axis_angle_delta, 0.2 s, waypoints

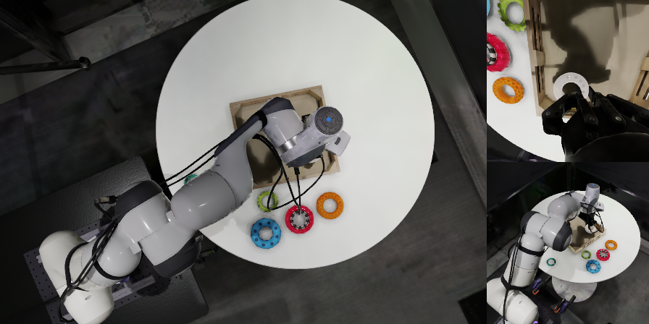R 725 95 52, -1 -1 -100, 16 99 -1, 23. Camera 475 32 1387, 3 6 -100, 91 -40 0

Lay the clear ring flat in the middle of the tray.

position: -4.9 5.8 -0.5; rotation: 0.00 -0.98 0.21 0.5; gripper: 0.0
